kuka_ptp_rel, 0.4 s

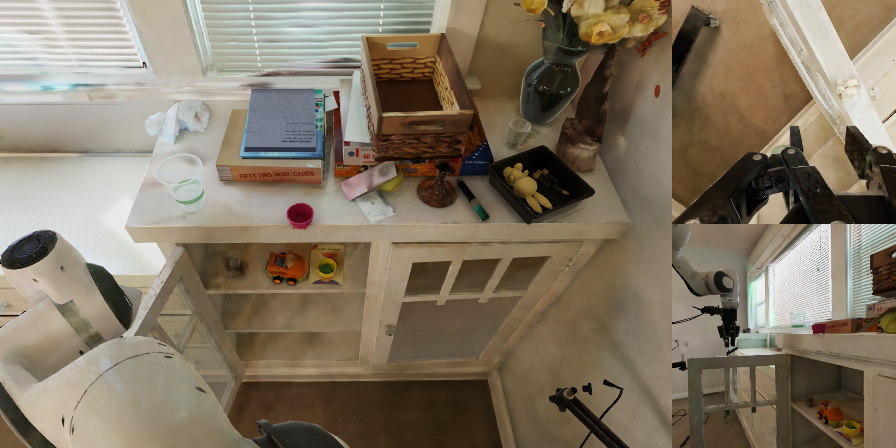R joints 11 6 21 -115 -2 122 93, 494 304 343, 0 4 -100, 86 51 2, 38. Camera 96 -23 1143, 59 -14 -79, -23 -97 0

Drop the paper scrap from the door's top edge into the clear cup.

PTP_REL {A1 1.69, A2 2.75, A3 -0.21, A4 2.11, A5 -1.83, A6 -0.08, A7 5.37}
GRIP(37.0)
